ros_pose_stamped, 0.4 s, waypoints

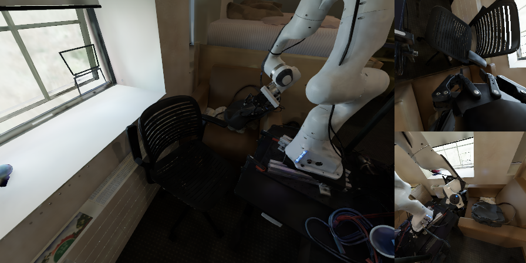R 353 -197 77, 53 43 -73, 81 1 59, 54. Camera 117 689 620, 43 -63 -64, -82 -58 2
pose: {position: {x: 0.3534, y: -0.1974, z: 0.0774}, orientation: {x: 0.605, y: 0.707, z: 0.359, w: 0.065}}
gripper: {position: 0.0539}

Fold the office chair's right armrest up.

pose: {position: {x: 0.3866, y: -0.1321, z: 0.0620}, orientation: {x: 0.593, y: 0.687, z: 0.416, w: 0.054}}
gripper: {position: 0.0537}
